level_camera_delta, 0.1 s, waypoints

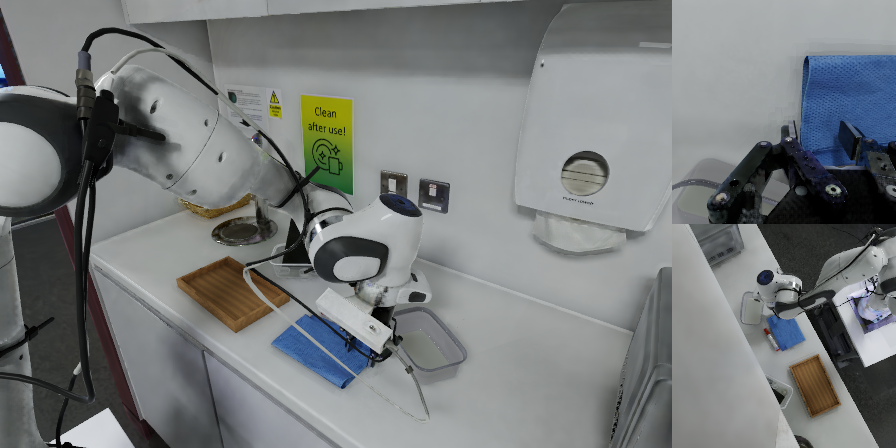R 38 569 589, -16 98 10, -76 -19 63, 48. Camera 604, -1 44 90, 100 2 0

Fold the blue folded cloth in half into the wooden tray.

R500518502500501498501
